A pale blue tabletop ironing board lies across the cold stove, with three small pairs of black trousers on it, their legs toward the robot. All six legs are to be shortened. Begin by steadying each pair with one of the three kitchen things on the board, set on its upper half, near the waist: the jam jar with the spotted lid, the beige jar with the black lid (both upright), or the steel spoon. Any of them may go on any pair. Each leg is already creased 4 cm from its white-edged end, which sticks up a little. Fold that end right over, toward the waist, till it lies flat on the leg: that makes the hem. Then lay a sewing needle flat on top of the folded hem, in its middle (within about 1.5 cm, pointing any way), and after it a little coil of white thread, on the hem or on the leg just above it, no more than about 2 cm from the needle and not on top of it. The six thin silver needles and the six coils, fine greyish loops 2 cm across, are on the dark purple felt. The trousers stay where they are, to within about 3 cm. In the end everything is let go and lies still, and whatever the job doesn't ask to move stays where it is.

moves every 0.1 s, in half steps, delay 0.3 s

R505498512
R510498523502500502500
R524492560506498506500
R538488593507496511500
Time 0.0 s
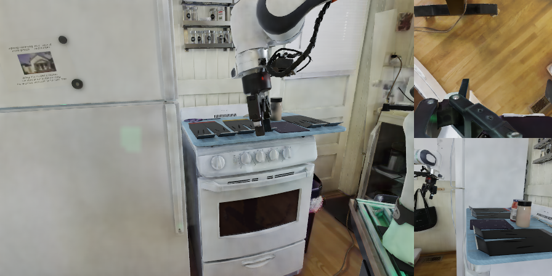C517 R538543390514597480456488411088e640456365

R555482630511494517500
R568478653513492519500
R575476662515492521500
R579476664514490523500
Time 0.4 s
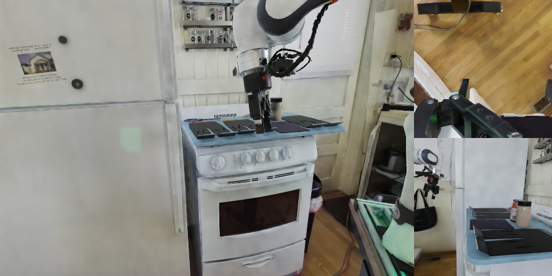C517 R541543400512598482456489411088e642456365

R577476662514490523500
R575478660514490523500
R573478659515490521500
R573478661515490521500
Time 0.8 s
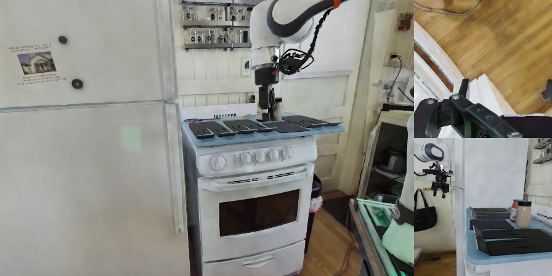C517 R549540423503599487459490409088e646456365

R571476663515490521500
R569474667517490519500
R566472671517490519500
R562474675515490517500
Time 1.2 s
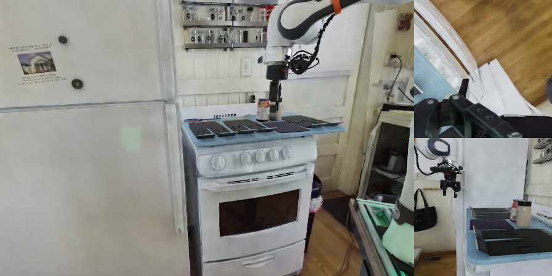C517 R562537449491599494464491407088e649457366

R560476677513492517500
R556476678513492519500
R554476682513492519500
R554476684513492519500
